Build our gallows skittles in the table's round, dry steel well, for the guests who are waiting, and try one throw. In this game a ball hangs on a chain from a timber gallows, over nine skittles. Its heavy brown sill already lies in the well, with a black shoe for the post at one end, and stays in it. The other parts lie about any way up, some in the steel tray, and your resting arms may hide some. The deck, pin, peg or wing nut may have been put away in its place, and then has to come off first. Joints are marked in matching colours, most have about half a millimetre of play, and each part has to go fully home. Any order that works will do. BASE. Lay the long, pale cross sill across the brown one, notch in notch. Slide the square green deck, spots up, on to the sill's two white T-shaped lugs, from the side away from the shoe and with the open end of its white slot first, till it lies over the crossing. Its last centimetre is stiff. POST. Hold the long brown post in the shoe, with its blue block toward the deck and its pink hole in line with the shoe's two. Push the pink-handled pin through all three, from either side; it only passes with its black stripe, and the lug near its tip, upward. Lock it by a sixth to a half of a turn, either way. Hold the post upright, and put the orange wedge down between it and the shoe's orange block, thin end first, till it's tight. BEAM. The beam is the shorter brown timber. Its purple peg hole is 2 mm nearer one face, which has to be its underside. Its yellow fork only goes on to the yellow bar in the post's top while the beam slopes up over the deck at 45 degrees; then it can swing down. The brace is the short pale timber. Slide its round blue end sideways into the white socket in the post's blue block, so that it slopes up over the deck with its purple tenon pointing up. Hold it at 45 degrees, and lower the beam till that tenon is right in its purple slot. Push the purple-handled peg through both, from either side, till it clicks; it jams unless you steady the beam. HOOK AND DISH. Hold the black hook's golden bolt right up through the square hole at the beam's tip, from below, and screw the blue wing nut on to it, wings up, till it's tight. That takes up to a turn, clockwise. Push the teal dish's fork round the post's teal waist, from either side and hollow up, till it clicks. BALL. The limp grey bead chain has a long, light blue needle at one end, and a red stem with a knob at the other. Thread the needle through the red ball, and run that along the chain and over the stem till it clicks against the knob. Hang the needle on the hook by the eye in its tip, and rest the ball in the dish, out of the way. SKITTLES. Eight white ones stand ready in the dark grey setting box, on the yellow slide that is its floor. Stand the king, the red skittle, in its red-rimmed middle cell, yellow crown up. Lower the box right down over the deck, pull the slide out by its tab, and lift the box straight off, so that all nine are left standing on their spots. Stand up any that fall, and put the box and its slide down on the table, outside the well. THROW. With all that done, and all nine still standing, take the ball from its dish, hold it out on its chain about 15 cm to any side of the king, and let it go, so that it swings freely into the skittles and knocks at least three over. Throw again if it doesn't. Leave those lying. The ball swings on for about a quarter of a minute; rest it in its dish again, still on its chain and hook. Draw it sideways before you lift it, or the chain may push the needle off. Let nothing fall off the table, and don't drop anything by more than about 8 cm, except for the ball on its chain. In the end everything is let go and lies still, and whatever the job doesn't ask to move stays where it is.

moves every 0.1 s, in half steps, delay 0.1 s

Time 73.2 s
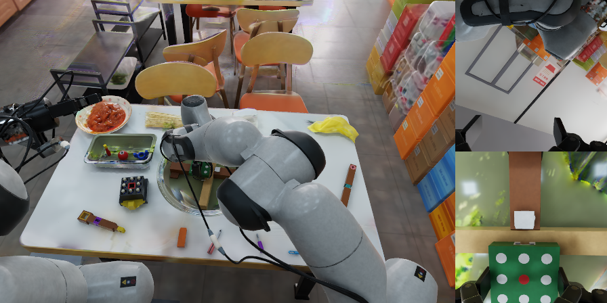C551 R474741420499600501486501401078e520617325 L422623391590495542468559574089e420572275

R541520493
R541520493
R541520493
R541520493
R543520493
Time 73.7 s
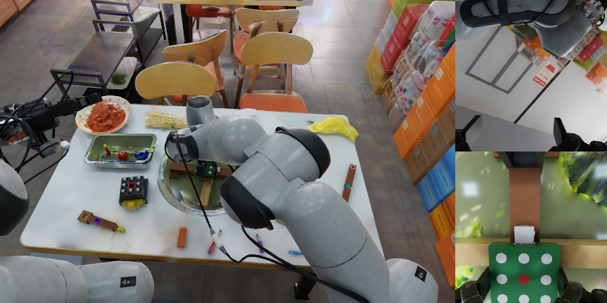C551 R478741419500600501486501401078e522615324 L422623391590495542468559574089e420572275

R545522493
R543522493
R542524495494500496490
R544524495494500496490
R551526494492500493490
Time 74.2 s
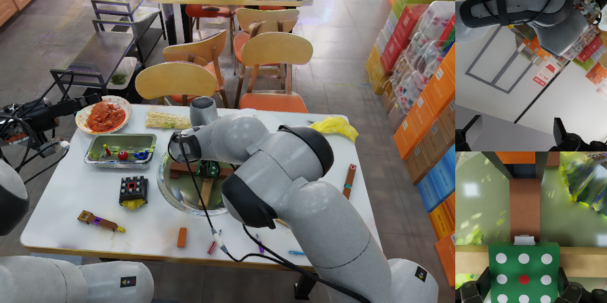C551 R480741419499600502486502401078e523613324 L422623391590495542468559574089e420572275

R557526494493500491490
R563528493493500491490
R569528493493500489490
R575530494491500487490
R581532492491500487490
R587532493491500485490
R593534491489500483490
R599534492489500483490
R599534492489500483490
R500500500500500500490
R500500500
R492500501
R492500501
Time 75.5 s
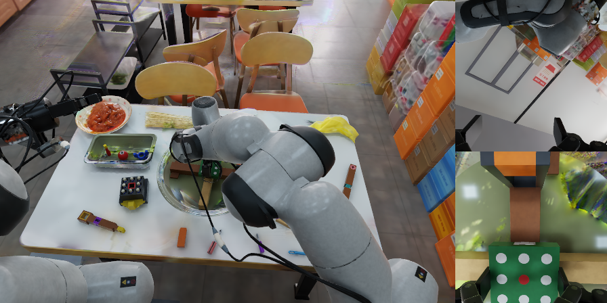C551 R483741419501600501486501401078e523613324 L422623391590495542468559574089e420572275

R492500501
R492500501
R492500501
R492500501500500500514 L509520489508514505500
R492500501500500500511 L518540477517528509500
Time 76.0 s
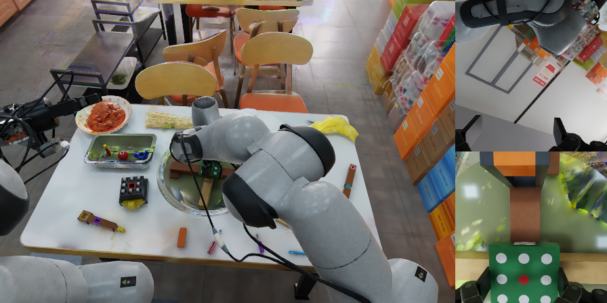C551 R483741419500600501486501401078e523613324 L423623390591495541469559575089e419572278

R492484501500500500511 L524562472525538512500
R492468501500500500507 L526576476529542514500
R500452502 L528582480531544516500
R508442503 L528582480533544517500
R514440499 L528578478533544517500
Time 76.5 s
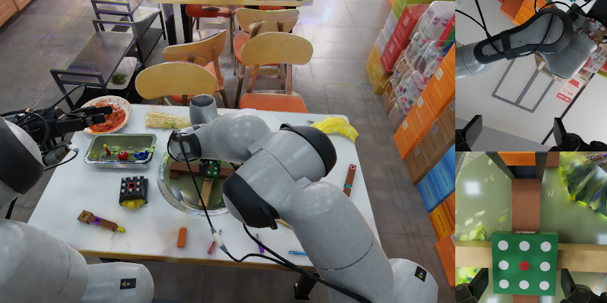C551 R479736419498600503487503401089e524611323 L428634383599498516487545588089e418573292

R520440496496502496500 L528574474533544517500
R538434501496506498500 L526564476531540516500
R556428504496510500500 L524556478529538514500
R568424507496510502500 L522546478527534510500
R574418508496512506500 L520544477525532510500
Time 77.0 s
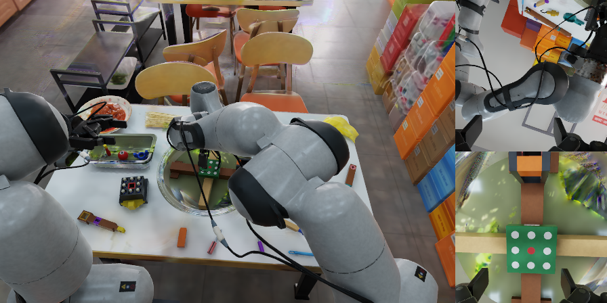C551 R482724421496600504485503401089e527604320 L433646379599507491506530595089e418576307

R574416508495510508500 L520546475525532508500
R570418505495508508500 L520546475525530508500
R568420505497508508500 L520546475525532508460
R564420505497508508500 L522546478525532508460
R562424505497508508500 L522546480525532508462
